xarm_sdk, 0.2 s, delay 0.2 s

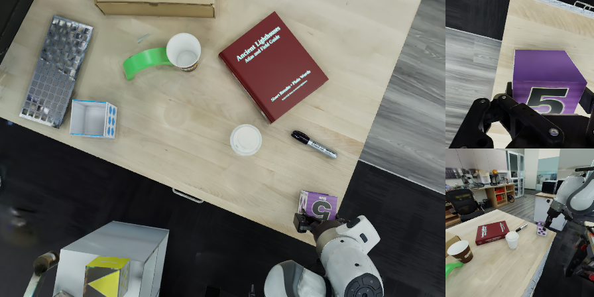R 469 42 63, 26 2 -97, -7 100 0, 82. Camera 552 320 1026, 4 1 -100, 21 -98 0
arm.set_servo_cartesian([468.9, 42.2, 63.2, 179.9, 14.9, -176.0])
arm.set_gripper_position(789)

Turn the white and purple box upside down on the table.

arm.set_servo_cartesian([473.1, 45.2, 96.3, 180.0, 6.8, -176.8])
arm.set_gripper_position(785)
